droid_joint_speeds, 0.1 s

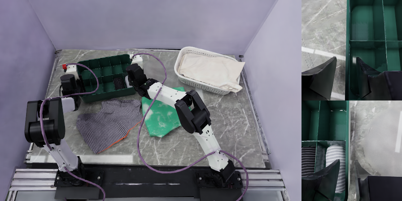R joints 44 139 108 -2 26 17, 509 84 79, 85 20 -49, 22 -98 -2, 28. L joints 8 102 46 26 -5 -3, 449 381 65, 84 20 -50, 23 -97 0, 36. Camera -147 22 964, 50 -2 -87, 0 -100 3

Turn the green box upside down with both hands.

[0.01, 0.00, -0.01, 0.01, 0.00, -0.05, 0.72, 0.00, 0.06, 0.01, 0.07, 0.00, 0.00, 0.63]
